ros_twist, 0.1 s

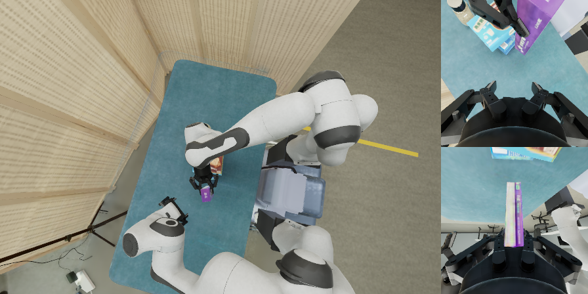R 467 99 225, -31 77 -56, -94 -33 5, 36. L 573 198 210, -18 -24 -95, -80 60 0, 83. Camera 411 38 1092, 5 -18 -98, -98 -22 0

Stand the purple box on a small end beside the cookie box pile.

right_twist: {linear: {x: 0.014, y: 0.065, z: -0.120}, angular: {x: 0.26, y: -0.03, z: 0.11}}
right_gripper: {position: 0.000}
left_twist: {linear: {x: 0.000, y: 0.000, z: 0.000}, angular: {x: 0.00, y: 0.00, z: 0.00}}
left_gripper: {position: 0.084}
